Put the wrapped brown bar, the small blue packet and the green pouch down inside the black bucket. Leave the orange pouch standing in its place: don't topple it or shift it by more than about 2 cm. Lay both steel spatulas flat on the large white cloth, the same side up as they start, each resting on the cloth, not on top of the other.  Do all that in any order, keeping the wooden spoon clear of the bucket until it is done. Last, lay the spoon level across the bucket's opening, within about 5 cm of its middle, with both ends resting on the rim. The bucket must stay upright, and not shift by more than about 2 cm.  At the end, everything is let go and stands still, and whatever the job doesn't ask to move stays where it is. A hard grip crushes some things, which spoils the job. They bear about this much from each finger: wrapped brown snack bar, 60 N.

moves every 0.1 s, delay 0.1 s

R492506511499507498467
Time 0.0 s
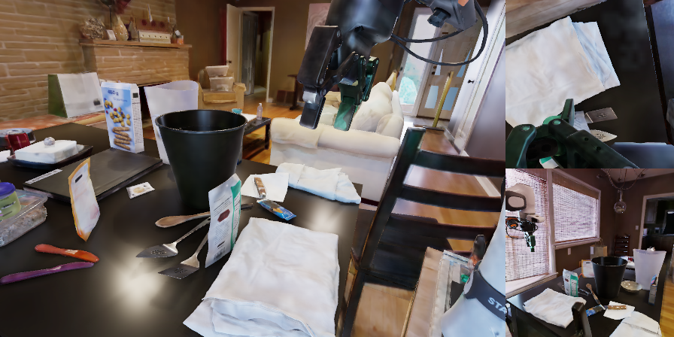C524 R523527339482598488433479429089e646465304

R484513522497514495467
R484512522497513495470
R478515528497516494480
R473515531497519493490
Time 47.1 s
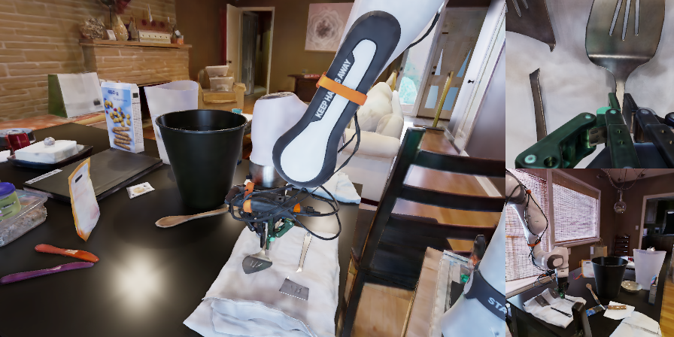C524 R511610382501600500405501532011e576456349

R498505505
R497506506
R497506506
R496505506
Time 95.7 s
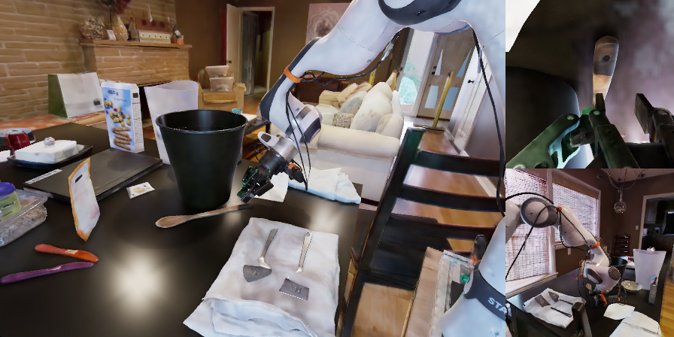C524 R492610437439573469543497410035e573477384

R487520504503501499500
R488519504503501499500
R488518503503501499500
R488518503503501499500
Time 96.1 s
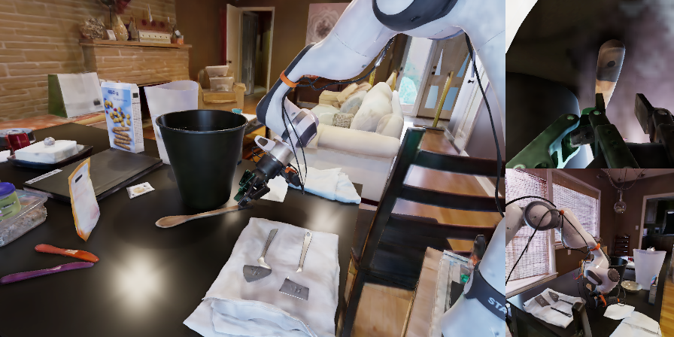C524 R490613436439573469543498410035e571479385

R488518502503501499500
R489517503503501499500
R491515504503501499500
R493513505503501499500
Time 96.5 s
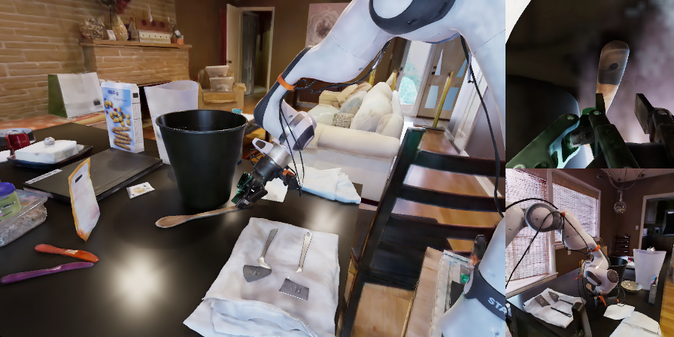C524 R489615435439573469543498410035e571481386

R494512505503501499500
R494511505503501499500
R495510503502501499464
R496508502501501499464
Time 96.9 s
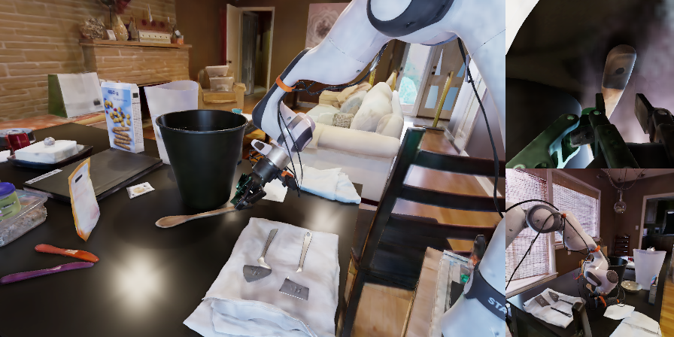C524 R488616436439574471542499409033e570482386

R498504501501501500467
R499501501500500500478
R500500500500500500481
R501500500500500500481
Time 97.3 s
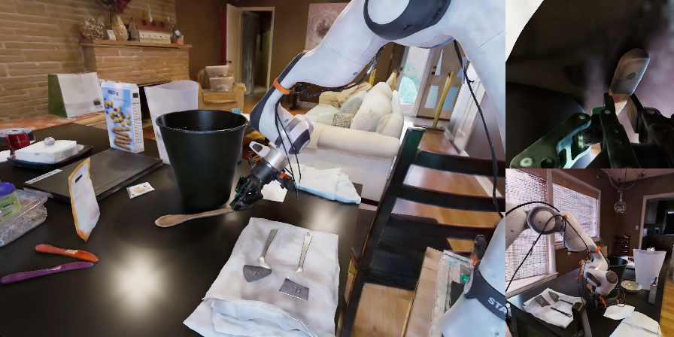C524 R487617437439574472542500409019e570482386

R501500500500500500481
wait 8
R509485498
R517470497
R524452494
R529435489
R532423482499498501490
R528438480
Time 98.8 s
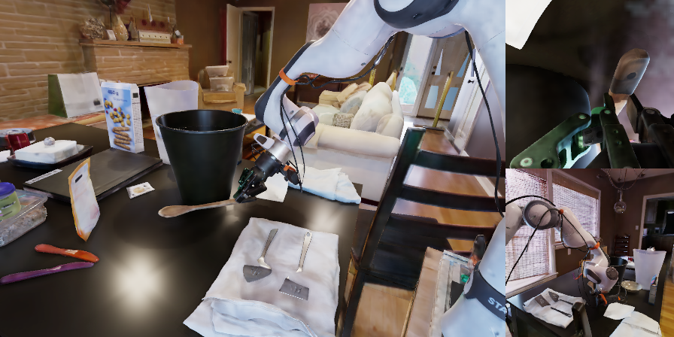C524 R490606439437574475541503409019e573476382

R529437476498498499490
R530435473497498499490
R532428470497498499490
R534420470497498499490
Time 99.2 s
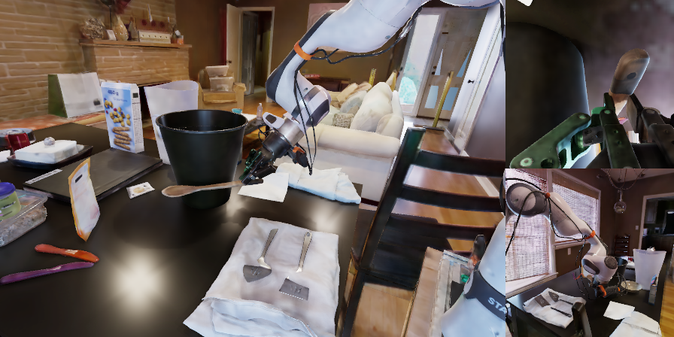C524 R496587436436572475542506409019e581464372

R529438474497499499490
R530437473497499499490
R531437471497499499490
R533431470497498499490
